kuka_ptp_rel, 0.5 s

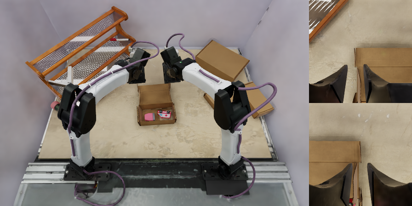R joints 31 117 96 -36 15 20, 443 -77 104, 58 5 -81, 11 -99 2, 28. L joints -31 113 92 -35 -22 -30, 436 95 116, 62 5 -78, 9 -100 0, 28. Camera -114 13 861, 48 -1 -88, 0 -100 1

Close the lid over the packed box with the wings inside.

R: PTP_REL {A1 -0.01, A2 0.30, A3 0.24, A4 -0.31, A5 -0.08, A6 0.24}
R: GRIP(27.6)
L: PTP_REL {A1 0.00, A2 0.16, A3 0.16, A4 -0.25, A5 -0.03, A6 0.06}
